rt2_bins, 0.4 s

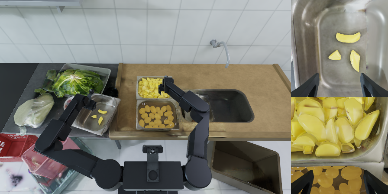R 616 -132 340, 9 0 -100, -3 -100 0, 70. L 483 428 358, 23 -8 -97, -33 -94 0, 59. Camera -106 44 1352, 56 -2 -83, -1 -100 1

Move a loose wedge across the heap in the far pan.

0 130 138 102 130 128 130 76 128 128 128 128 128 128 103
